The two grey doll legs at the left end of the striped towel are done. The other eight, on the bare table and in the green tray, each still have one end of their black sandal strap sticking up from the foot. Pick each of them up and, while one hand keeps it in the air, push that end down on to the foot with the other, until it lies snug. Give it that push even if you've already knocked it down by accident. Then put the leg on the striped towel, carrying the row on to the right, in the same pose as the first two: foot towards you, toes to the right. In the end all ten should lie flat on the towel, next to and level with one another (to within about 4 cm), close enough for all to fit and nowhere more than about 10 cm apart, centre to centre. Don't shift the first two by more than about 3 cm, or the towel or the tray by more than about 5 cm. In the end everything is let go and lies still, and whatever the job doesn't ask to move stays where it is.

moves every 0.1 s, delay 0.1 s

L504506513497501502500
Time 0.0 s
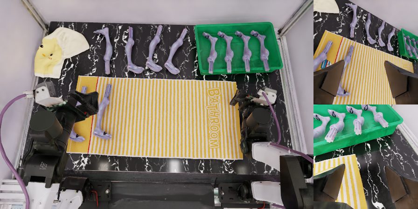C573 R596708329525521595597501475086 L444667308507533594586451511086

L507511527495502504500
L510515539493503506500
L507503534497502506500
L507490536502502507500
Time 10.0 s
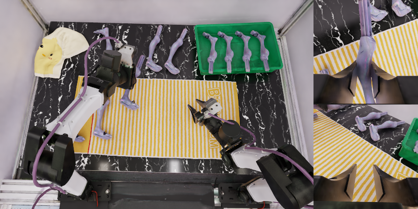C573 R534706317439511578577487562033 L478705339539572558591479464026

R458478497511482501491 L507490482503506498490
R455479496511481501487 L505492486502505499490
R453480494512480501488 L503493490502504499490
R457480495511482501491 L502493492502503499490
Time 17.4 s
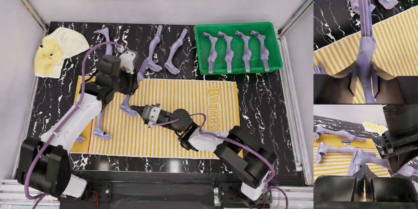C573 R477696309405498530529466590000 L481703333544570556588478458026

R511497515 L500498502
R512498514
R512498514501503501500 L499501498
R514499514501504501500 L499501497
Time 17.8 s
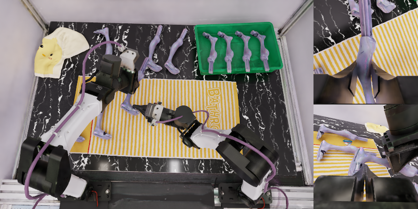C573 R478696309403498525525466591000 L481702335544569558588478458026

R516500515501505501500 L499502497
R518500516501506501500 L499502497
R517498518502506501500 L499502497
R514495519503507502500 L499501496
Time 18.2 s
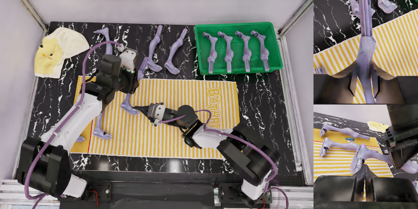C573 R480698308403500523522468592000 L481702335543569558589479459026

R512492519503507502500 L500501497
R511492519503508503500 L500501497
R511492520503509503500 L500501497
R510492521503509503500 L500500498
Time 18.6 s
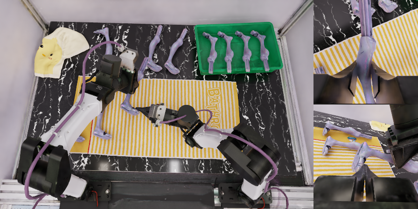C573 R480698308402500521520468593000 L481702334543569558589479459026

R510491521504509503500
R510491521504509503500
R508492517503508502500
R505494512502506502500 L500501498
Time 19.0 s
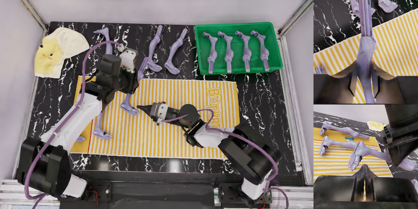C573 R482697311403498525524467591000 L481702335543569558589479459026

R502496507502504501500 L500501498
R501498504
R500499502
hold
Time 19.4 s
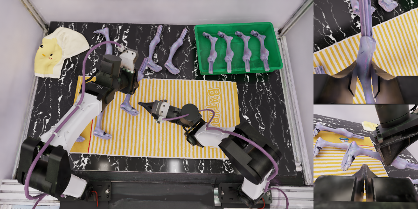C573 R483696313404497528528466590000 L481702334543570557589479459026

hold
hold
hold
R514500497499501499500 L491505488501497502490
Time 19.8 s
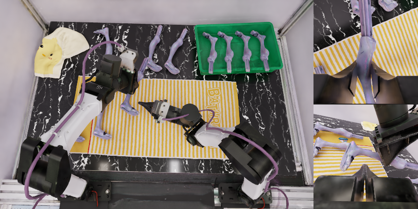C573 R483696313404497529528466590000 L481702334543570557589479459026

R528498494498503498500 L482510478501494505490
R541497492497504497500 L473516467501490508490
R545492495497506497500 L467519464502488510490
R544493496495508495500 L466521467503486511490
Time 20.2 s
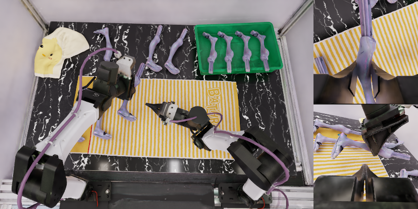C573 R494693312406498534533466588000 L475704326538572559591483463026

R543499495493509493500 L466522468503486511490
R543504496490510491500 L469524473503487510490
R545508499489512490500 L473527477503488509490
R546512501487513489500 L477528481503489509490
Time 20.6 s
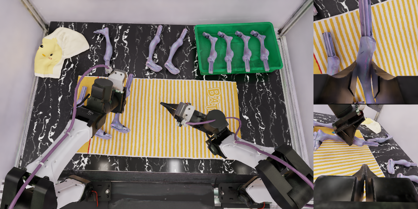C573 R507687310410501543541467585000 L466709317526573563595491472026

R547516501486514489500 L482530486503491507490
R543519500485513489500 L487528491503493506490
R538521499485511489500 L491524496503494504490
R532523498485509490500 L493520498503495503490
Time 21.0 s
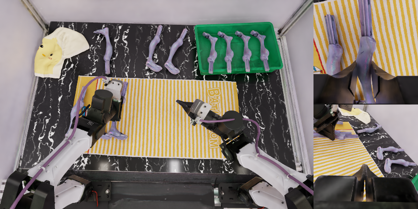C573 R521683311417508555551469580000 L462716313519573565597495477026

R521525497487505491500 L495517499502496503490
R517524496488504493500 L495519497501497503490
R514521496490503494500 L495521496499497503490
R514516496491504495500 L495522495499497503490
